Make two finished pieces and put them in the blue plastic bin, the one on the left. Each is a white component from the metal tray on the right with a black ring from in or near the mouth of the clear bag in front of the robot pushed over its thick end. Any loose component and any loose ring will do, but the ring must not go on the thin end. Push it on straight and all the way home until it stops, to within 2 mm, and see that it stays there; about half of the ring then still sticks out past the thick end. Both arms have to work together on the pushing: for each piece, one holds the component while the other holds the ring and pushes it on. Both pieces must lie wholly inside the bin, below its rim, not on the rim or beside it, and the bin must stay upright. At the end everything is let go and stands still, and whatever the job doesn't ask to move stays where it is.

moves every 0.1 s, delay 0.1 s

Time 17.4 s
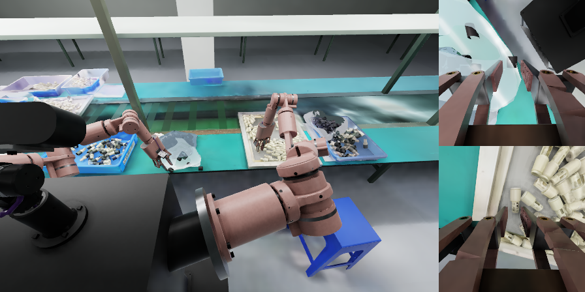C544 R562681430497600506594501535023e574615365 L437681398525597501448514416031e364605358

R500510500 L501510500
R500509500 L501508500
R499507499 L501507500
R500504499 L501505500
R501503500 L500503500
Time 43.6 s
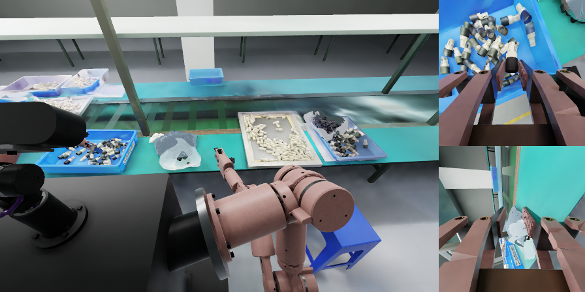C544 R499657404472534590508594467029e543649270 L345659407515593534594497466022e307626339

L423499499498481502490
L431507499498483501490
L440515498499486501490
L458532497499490501490
L474545498499494501490
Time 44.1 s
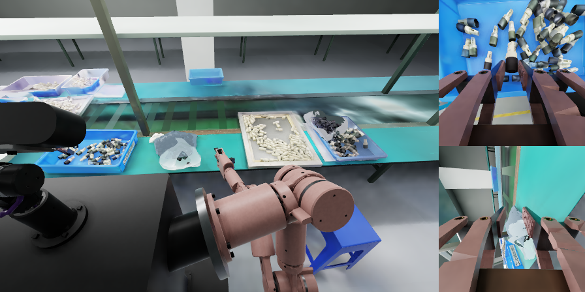C544 R500657404472534590508594467029e542649270 L308664406503594534600499496022e296626329

Re493498497 L487541497499497501490
Re492497496 L496532497
L499520498
L500510498
L500504499500500500514
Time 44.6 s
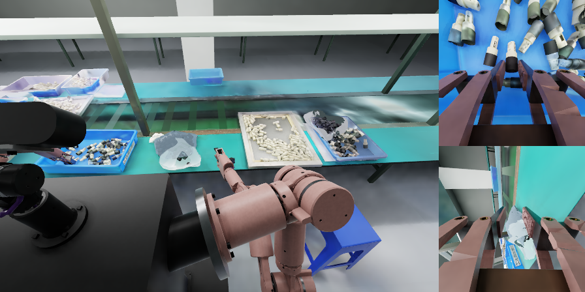C544 R500657404472534590508594467029e541649269 L303681406500594533600500500022e296632321

L500501499500500500510
L500500500500500500508
hold
hold
hold
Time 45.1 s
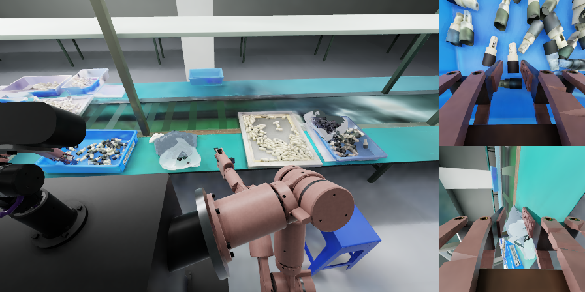C544 R500657404472534590508594467029e540649269 L303681406500594533600499500031e296632321

hold
L500495500
L500491500
L500476500
L500462501
L499457503501500500540
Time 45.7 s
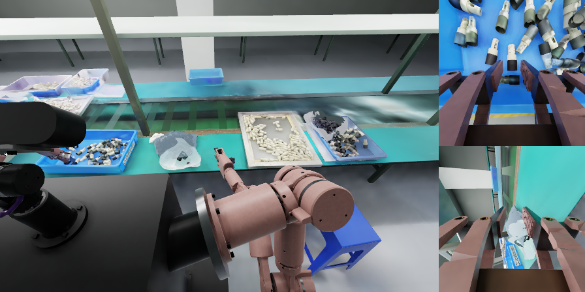C544 R500657404472534590508594467029e540649269 L303675405501595532600499500031e295630324

L500457502500500500540
L500472502500500500536
L500485502501500500518
L500494500500500500507
hold
